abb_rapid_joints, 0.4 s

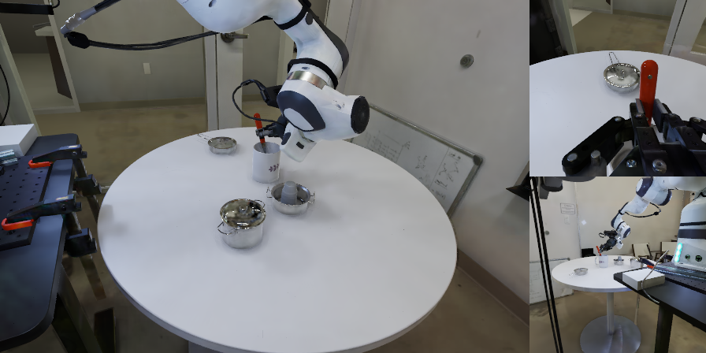R joints -20 72 16 -64 41 100 44, 659 107 134, -20 88 -43, 97 23 2, 17. Camera 333 -599 458, 37 77 -52, 91 -41 6
MoveAbsJ [-20.1,72.5,16.2,-64.2,41.1,99.7,44.3], vmax, fine, tool0;
g_MoveTo 16.5;

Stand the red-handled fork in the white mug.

MoveAbsJ [-18.4,72.2,14.7,-63.4,40.6,97.7,45.4], vmax, fine, tool0;
g_MoveTo 0.0;
